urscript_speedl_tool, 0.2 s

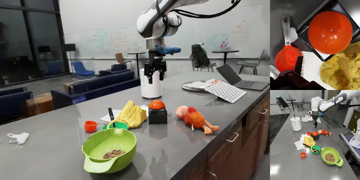R 98 195 851, 0 100 0, -72 0 -70, 88. Camera 409, -2 26 97, 100 6 0

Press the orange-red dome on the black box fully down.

halt
